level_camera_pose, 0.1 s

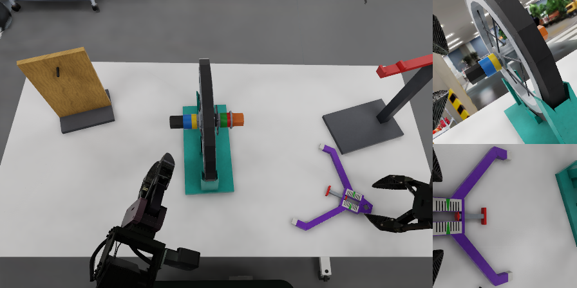R 402 811 228, -64 71 30, 43 0 90, 78. L -101 669 276, 15 22 96, -52 85 -11, 43. Camera 861, 2 90 42, 100 -3 0
R600703307436571530543500590078 L475667319515522596448585489043

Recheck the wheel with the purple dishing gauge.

R600706308436571530542500591078
